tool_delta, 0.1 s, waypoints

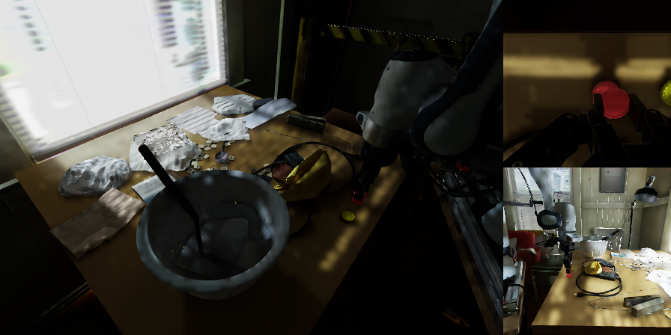R 289 482 471, 0 100 1, -66 1 -75, 30. Camera 520, 0 65 76, 100 0 0

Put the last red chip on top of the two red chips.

R498496510499500502470
